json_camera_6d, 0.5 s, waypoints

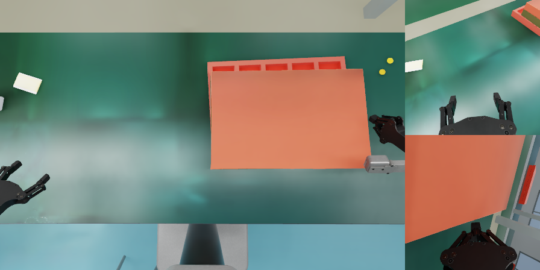R 498 -49 655, -29 -63 72, -24 -68 -70, 0. L -425 92 555, 31 -64 70, 91 41 -4, 72. Camera 735, 0 -11 -99
{"right": {"position": [0.498, -0.049, 0.655], "rotation": [-0.925, 0.377, -0.042, -0.243, -0.675, -0.697], "gripper": 0.000}, "left": {"position": [-0.425, 0.092, 0.555], "rotation": [0.263, -0.650, -0.713, 0.912, 0.409, -0.036], "gripper": 0.072}}

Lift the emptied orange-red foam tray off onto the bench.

{"right": {"position": [0.498, -0.049, 0.655], "rotation": [-0.926, 0.376, -0.042, -0.242, -0.675, -0.697], "gripper": 0.000}, "left": {"position": [-0.278, 0.015, 0.669], "rotation": [0.645, -0.483, -0.592, 0.668, 0.732, 0.131], "gripper": 0.072}}
